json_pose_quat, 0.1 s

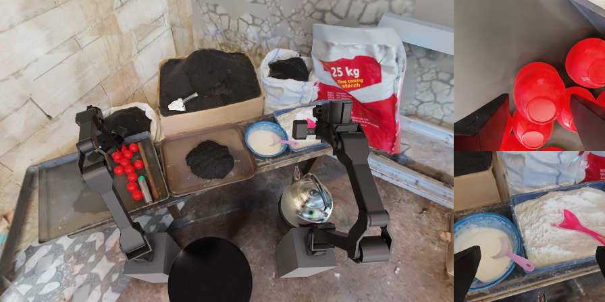R 348 -304 281, 77 1 -64, 1 -100 -1, 86. L 399 483 47, -1 0 -100, 87 -49 -1, 45. Camera -169 16 948, 53 -2 -85, -3 -100 0
{"right": {"position": [0.348, -0.304, 0.281], "rotation": [0.006, -0.906, -0.002, -0.423], "gripper": 0.086}, "left": {"position": [0.399, 0.483, 0.047], "rotation": [0.003, -0.864, -0.504, 0.005], "gripper": 0.045}}

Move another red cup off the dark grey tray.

{"left": {"position": [0.399, 0.483, 0.056], "rotation": [0.003, -0.864, -0.504, 0.004]}}
